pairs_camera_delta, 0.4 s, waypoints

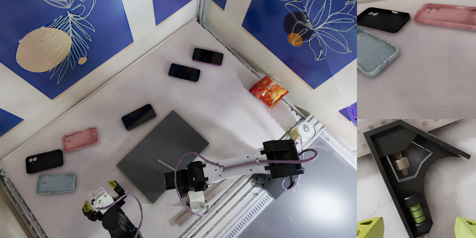R 45 278 912, -4 51 86, -95 26 -20, 49. L -298 279 872, -67 -49 55, 72 -61 33, 93. Camera 999, 0 -29 -96

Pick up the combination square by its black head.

R: position x=+6 y=+1 z=-14 rotation rx=+6.2 ry=-1.7 rz=-16.3 grip=+1 | L: position x=+0 y=+0 z=+0
